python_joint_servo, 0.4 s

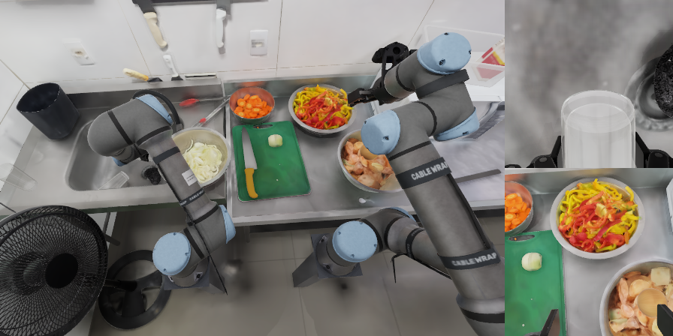R joints -72 -53 -112 -78 82 16, 366 -340 422, 48 1 -88, 0 -100 -1, 88. L joints -58 -146 -92 -22 102 137, 629 585 -174, 1 26 -97, -97 23 5, 63. Camera -169 39 978, 51 -2 -86, -6 -100 -1
right.servo_j([-1.254, -0.916, -1.955, -1.366, 1.431, 0.282])
right.gripper.move(0.088)
left.servo_j([-1.010, -2.555, -1.614, -0.389, 1.786, 2.388])
left.gripper.move(0.063)

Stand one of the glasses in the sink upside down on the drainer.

left.servo_j([-0.901, -2.319, -1.601, -0.795, 1.656, 2.098])
left.gripper.move(0.022)
